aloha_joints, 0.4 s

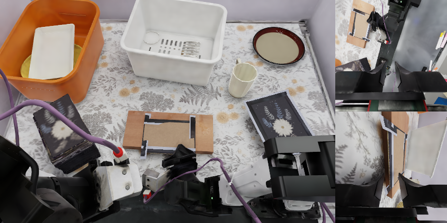R joints 90 100 27 29 50 -35, 143 -10 34, 77 46 -44, 52 -3 86, 40. L joints -121 58 80 -85 -27 -42, -41 129 279, 19 -58 -79, -95 -32 0, 25. Camera -118 8 775, 48 2 -88, 3 -100 -1
[-2.105, 1.016, 1.404, -1.479, -0.467, -0.734, 0.28, 1.576, 1.743, 0.464, 0.506, 0.875, -0.617, 0.44]

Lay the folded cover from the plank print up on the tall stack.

[-2.105, 1.020, 1.404, -1.479, -0.467, -0.734, 0.28, 1.557, 1.710, 0.473, 0.469, 0.860, -0.635, 0.28]
